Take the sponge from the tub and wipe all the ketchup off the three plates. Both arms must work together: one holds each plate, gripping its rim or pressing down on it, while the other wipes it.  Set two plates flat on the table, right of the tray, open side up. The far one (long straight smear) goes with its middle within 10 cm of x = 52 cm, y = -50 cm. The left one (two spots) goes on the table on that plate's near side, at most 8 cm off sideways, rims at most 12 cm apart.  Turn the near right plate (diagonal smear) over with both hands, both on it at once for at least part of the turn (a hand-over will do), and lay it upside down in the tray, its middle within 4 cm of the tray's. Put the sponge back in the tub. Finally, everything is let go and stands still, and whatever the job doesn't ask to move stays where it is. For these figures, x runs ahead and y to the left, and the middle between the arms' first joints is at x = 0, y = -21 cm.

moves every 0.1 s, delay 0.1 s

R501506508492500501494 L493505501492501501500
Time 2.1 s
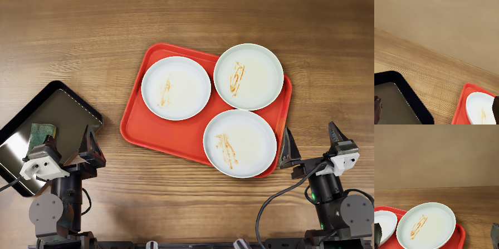C572 R564676305484499599598509516093 L441681304492508599593465510094

R502512516485500502494 L487510502485502502500
R502516526475499504488 L481512504475505503500
R503508532473499506491 L482506506472510505500
R502505537472499507487 L482505508471513506494
R501507538472498507491 L482505509471515507494
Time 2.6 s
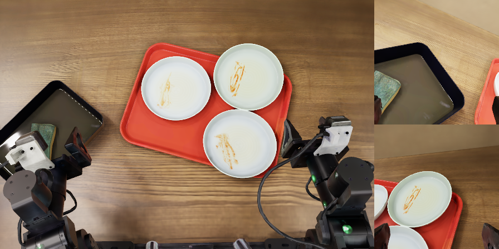C572 R565688313485534593598516510076 L431691304490543590592470525093

R501508539471499508487 L478505510471515508495
R501507541471499508490 L473504511472514509500
R502506543472499508486 L469505511472513510500
R502505545473500507491 L466508510471511511500
R503507545473500507487 L464506509473509511500
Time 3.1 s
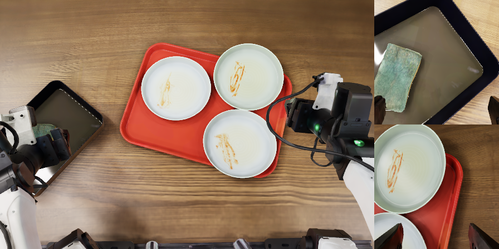C572 R566698325481573565597526499056 L424698306501579562596481523087

R503509546473500507491 L465506508475508511500
R504508543477500507490 L472504506482506510495
R503506540481500506494 L477501505487504509495
R502502532488500505494 L485498503493502507500
R501500528493500504500 L490496505497502505500
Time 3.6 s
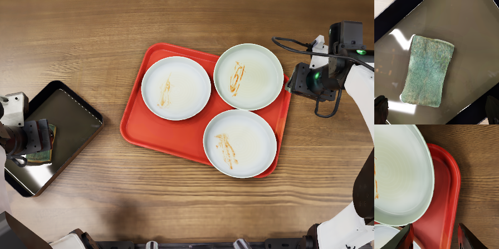C572 R568707338475594524595529485038 L414703307499595532598495518082

R501497518497500503500 L495495504499501503500
R501495513 L496495505
R501494509 L497495505
R501495509502500502500 L497495505
R501495508502500502500 L498496503
